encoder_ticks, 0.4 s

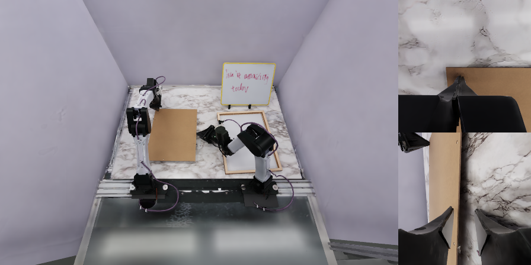R joints 40 115 37 56 -3 68, 329 21 27, 69 62 -37, -2 -49 -87, 34. L joints 2 140 121 -48 2 2, 537 317 21, 39 -1 -92, -2 -100 0, 0. Camera -187 38 959, 49 -1 -87, 0 -100 1
2503,3355,2469,2687,2019,2821,34,2067,3646,3430,1504,2072,2069,0

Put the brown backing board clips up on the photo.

2504,3372,2476,2703,2031,2808,33,2067,3657,3436,1494,2065,2068,0
